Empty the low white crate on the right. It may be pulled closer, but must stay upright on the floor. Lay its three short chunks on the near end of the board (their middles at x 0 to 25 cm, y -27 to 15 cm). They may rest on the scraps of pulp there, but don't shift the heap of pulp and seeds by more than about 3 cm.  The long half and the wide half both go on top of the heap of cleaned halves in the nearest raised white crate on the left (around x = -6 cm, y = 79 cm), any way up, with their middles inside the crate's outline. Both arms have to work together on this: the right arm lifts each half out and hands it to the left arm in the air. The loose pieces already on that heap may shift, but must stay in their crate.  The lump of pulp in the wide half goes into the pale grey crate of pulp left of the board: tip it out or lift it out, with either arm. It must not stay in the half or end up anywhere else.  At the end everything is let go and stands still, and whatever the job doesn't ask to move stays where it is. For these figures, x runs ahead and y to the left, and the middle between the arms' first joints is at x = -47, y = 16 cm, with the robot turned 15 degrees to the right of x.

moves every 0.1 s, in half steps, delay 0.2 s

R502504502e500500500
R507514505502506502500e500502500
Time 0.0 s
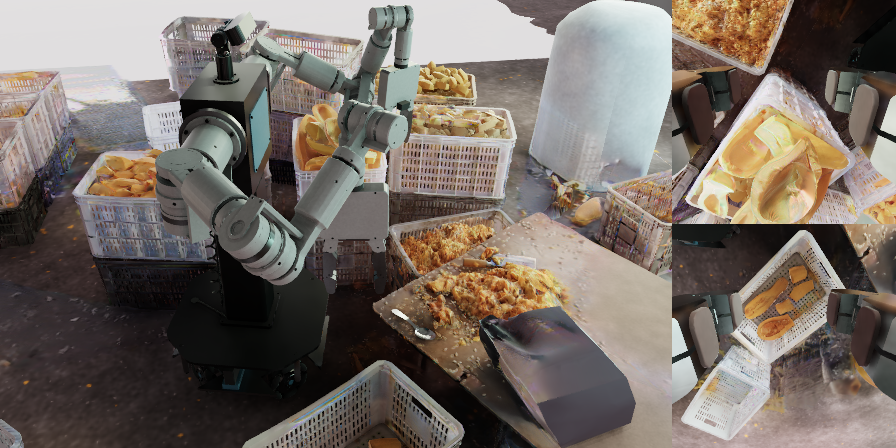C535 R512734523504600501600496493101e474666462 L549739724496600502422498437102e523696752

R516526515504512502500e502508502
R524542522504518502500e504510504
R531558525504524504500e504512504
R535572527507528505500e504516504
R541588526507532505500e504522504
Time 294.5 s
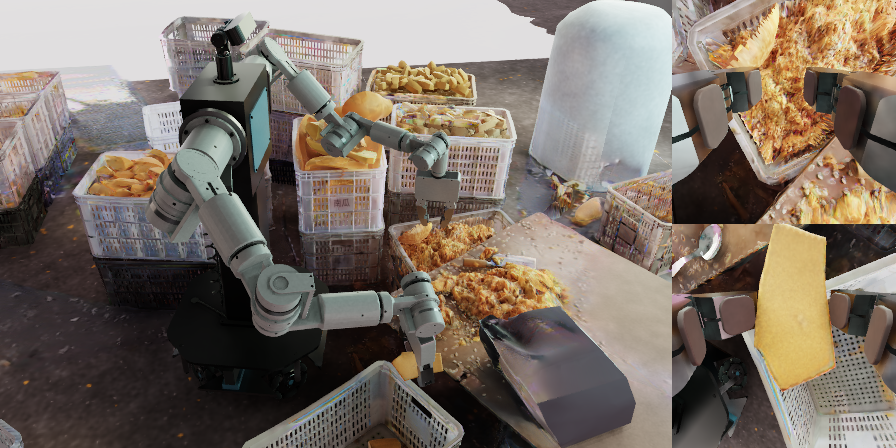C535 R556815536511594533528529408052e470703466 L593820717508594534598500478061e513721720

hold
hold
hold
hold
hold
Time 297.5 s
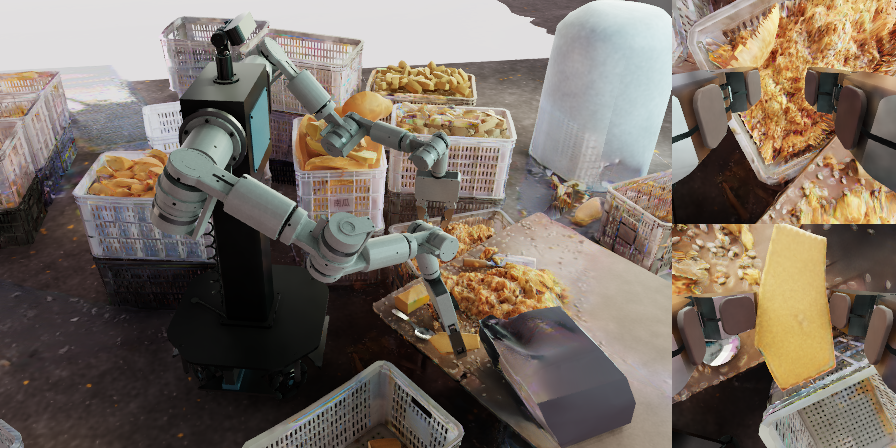C535 R589827568532595504517499401052e496702507 L593820717508594534598500478063e513721720

hold
hold
L500502500500500500505
hold
hold
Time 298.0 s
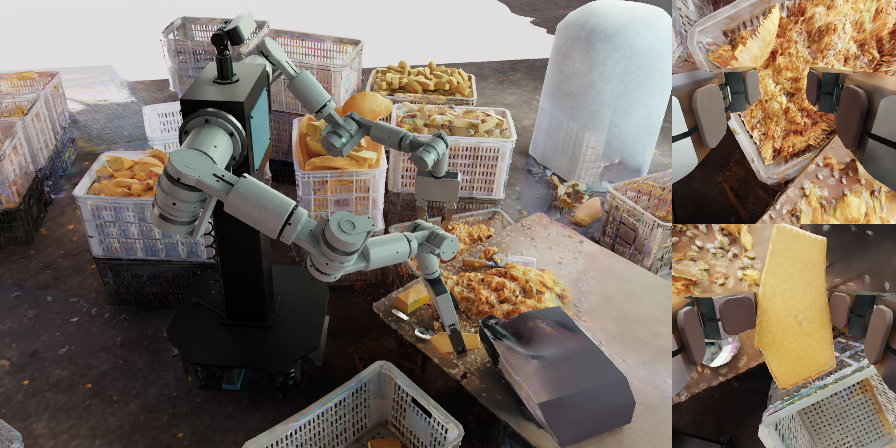C535 R589827568532595504517498401052e497702507 L593820717508594534598500478063e513721720

hold
L500500500500500500505
hold
hold
hold
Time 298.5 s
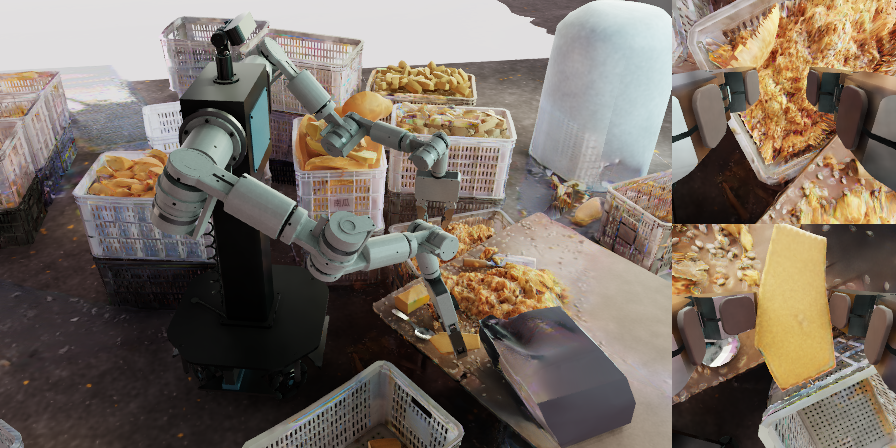C535 R589827568532595504517498401052e497702507 L593820717508594534598500478062e513721720

hold
hold
hold
hold
hold
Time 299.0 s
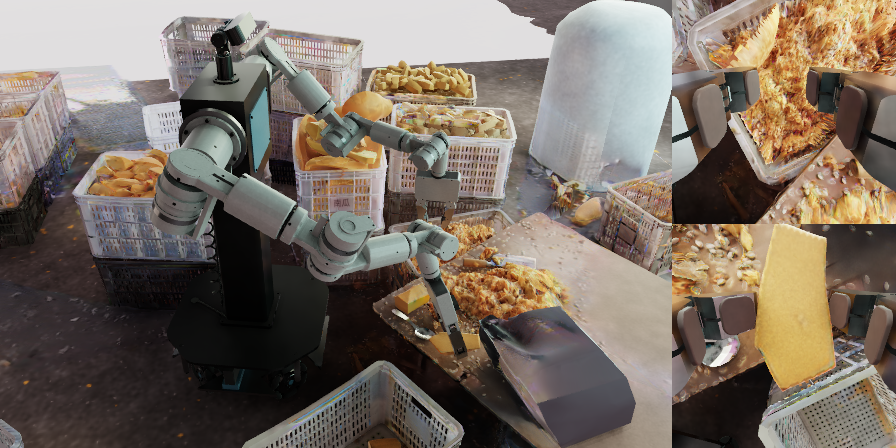C535 R589827568532595504517498401052e497702507 L593820717508594534598500478058e513721720

hold
hold
R502506500
R504514498
R506520497498500498490 L500500500500500500506
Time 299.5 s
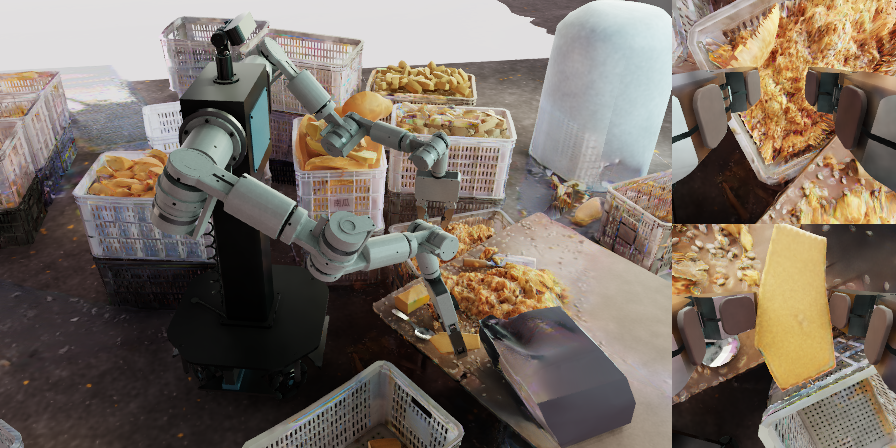C535 R589827567533594504516498401052e497702508 L593820717508594534598500478057e513721720

R506522501
R504522502
R506522499
R506520499500500498490 L500500500500500500505
R504516500
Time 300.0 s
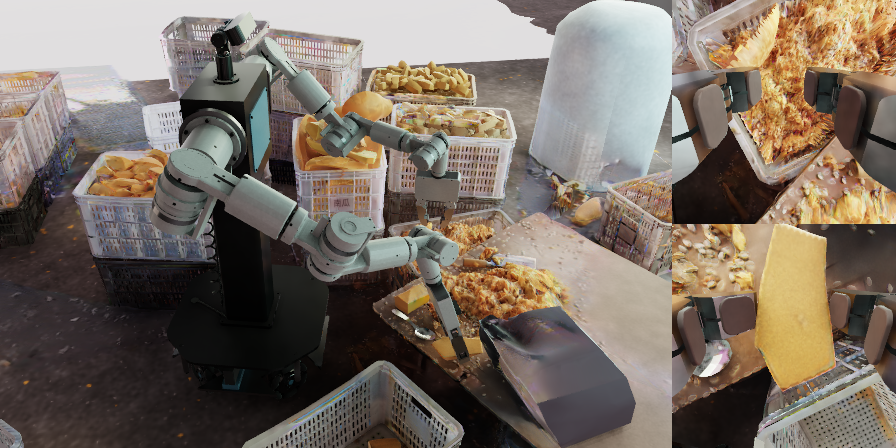C535 R592832567533594503516497401052e496704510 L593820717508594534598500478061e513721720

R500508500500500500540
R498500502500500500540
R498496502500498500540
R498494500500500500520
R498494498500500500520
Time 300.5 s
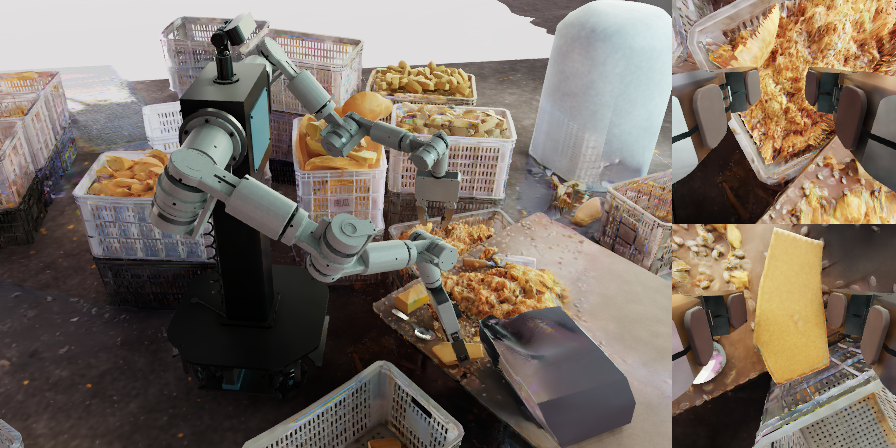C535 R592835567534594503516497401084e496705511 L593820717508594534598500478064e513721720

R498496500500500500506
R498496498
R498496500 L500500500500500500505
R496486500
R492478499
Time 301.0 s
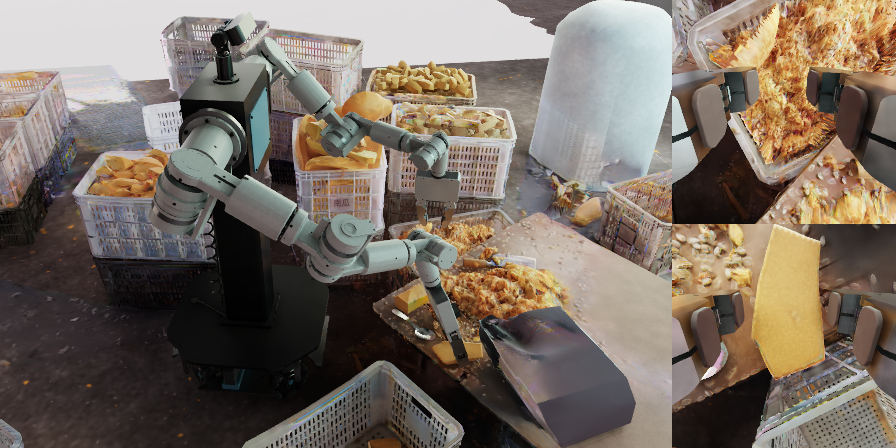C535 R591834567534594503516497401101e496704509 L593820717508594534598500478063e513721720

R494476499
R492476499 L500500500500500500505
R492474499
R494474497
R498486498
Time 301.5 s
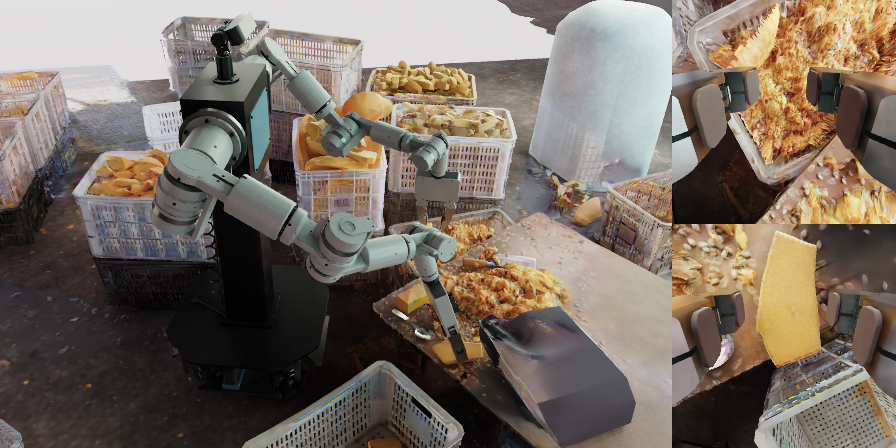C535 R589828567534594503516497401101e496702507 L593820717508594534598500478061e513721720

R500496500 L500500500500500500505
hold
hold
hold
hold
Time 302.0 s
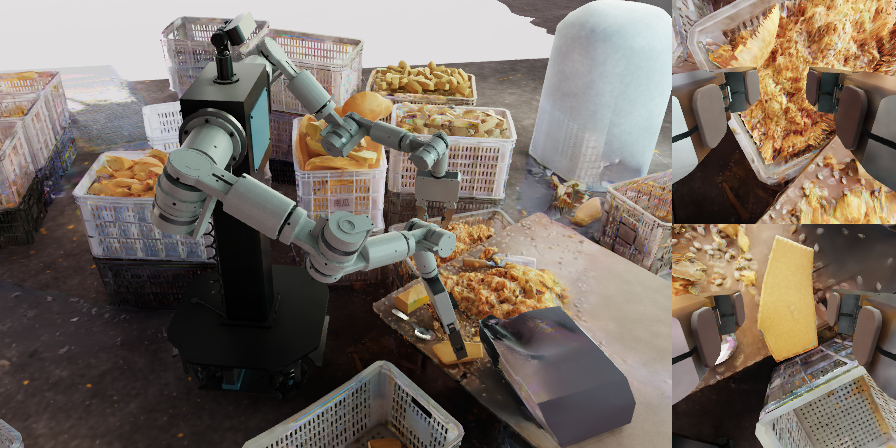C535 R588826567534594503516497401101e496701505 L593820717508594534598500478058e513721720

hold
hold
hold
hold
hold
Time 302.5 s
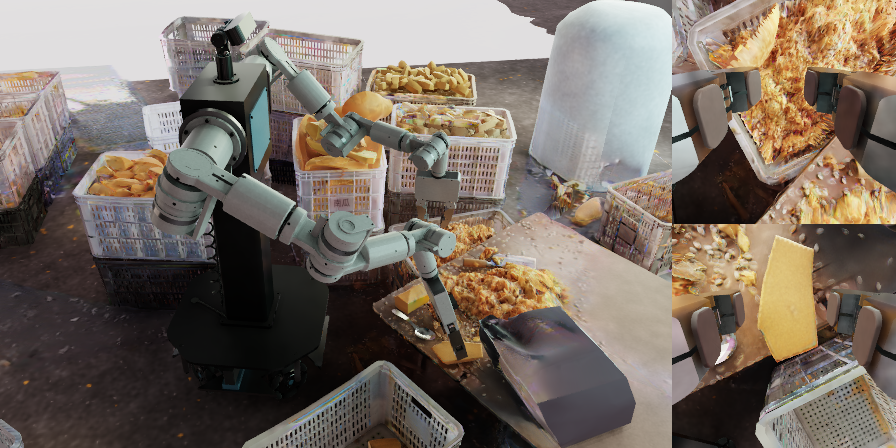C535 R588826567534594503516497401101e496701505 L593820717508594534598500478059e513721720

hold
hold
hold
hold
hold
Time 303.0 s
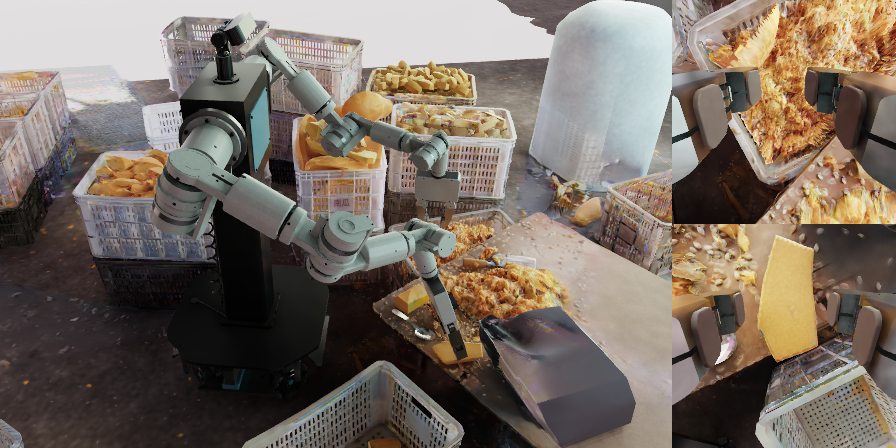C535 R588826567534594503516497401101e496701505 L593820717508594534598500478063e513721720

hold
hold
L500500500500500500505
hold
hold
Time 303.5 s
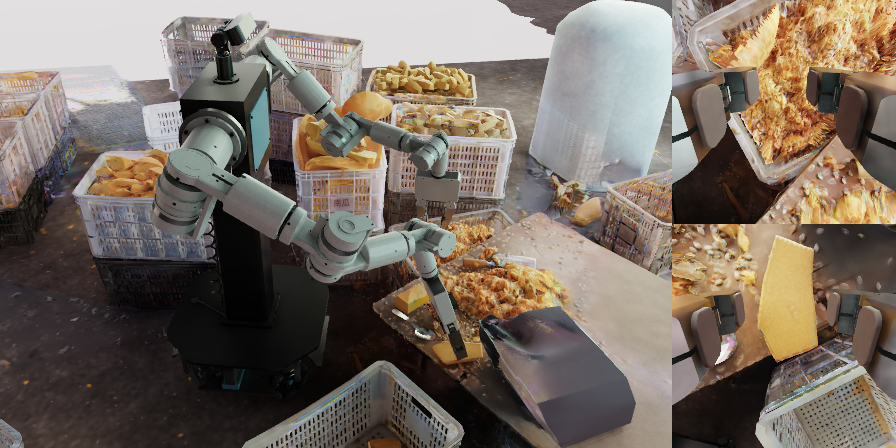C535 R588826567534594503516497401101e496701505 L593820717508594534598500478063e513721720

hold
L500500500500500500506
hold
hold
hold
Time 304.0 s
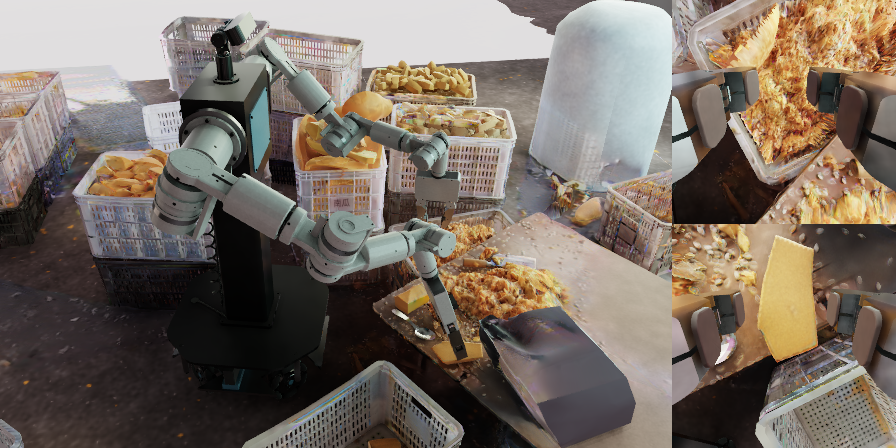C535 R588826567534594503516497401101e496701505 L593820717508594534598500478059e513721720

L500500500500500500506
hold
hold
hold
L500500500500500500505
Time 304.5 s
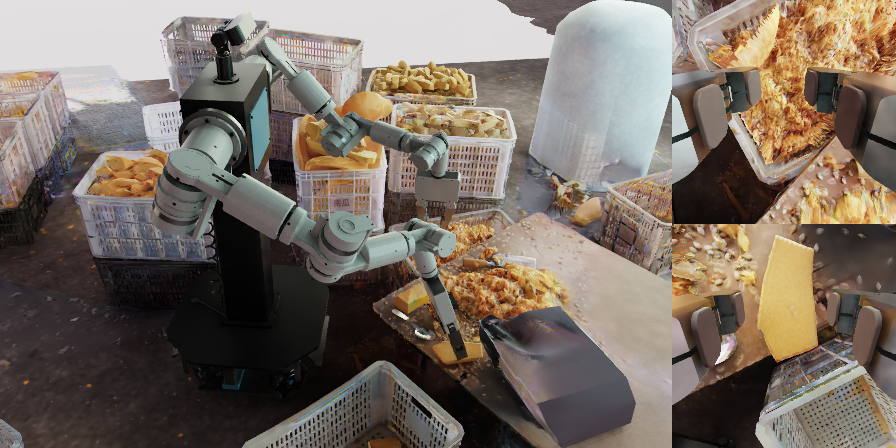C535 R588826567534594503516497401101e496701505 L593820717508594534598500478058e513721720

hold
hold
hold
L500500500500500500505
hold
